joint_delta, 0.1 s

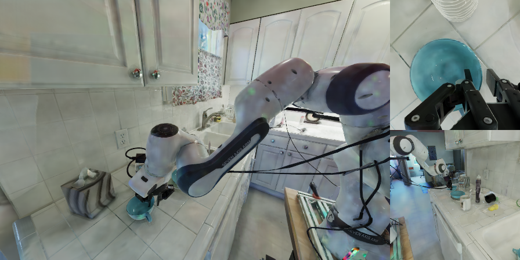R joints 19 31 5 -100 -22 143 -93, 676 263 50, 30 -7 -95, -70 -70 -17, 28. Camera 368 539 489, 41 -85 -33, -90 -44 2

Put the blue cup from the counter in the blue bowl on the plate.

R501496499495500500501500
